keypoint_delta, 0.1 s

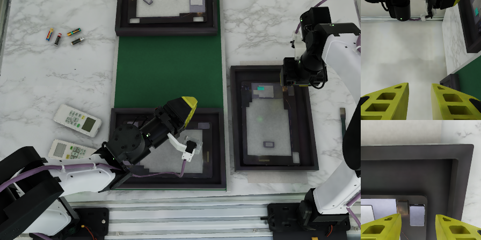R 293 804 360, 0 100 6, 100 0 -1, 32. L 11 690 259, 77 3 64, -3 100 -1, 20. Camera 856, -2 95 30, 100 3 0

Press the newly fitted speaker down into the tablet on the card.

R501504499496500494505500495 L500500500500505500500496500
